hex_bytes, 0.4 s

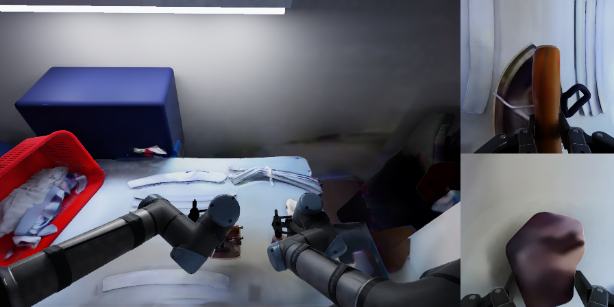R 262 964 423, 0 100 1, 3 -1 100, 72. L -30 804 402, -8 95 30, -2 -30 95, 32. Camera 998, 1 72 70, 100 -2 0

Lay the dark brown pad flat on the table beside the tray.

7F67FA8C880080080050F800800800800800800FF0
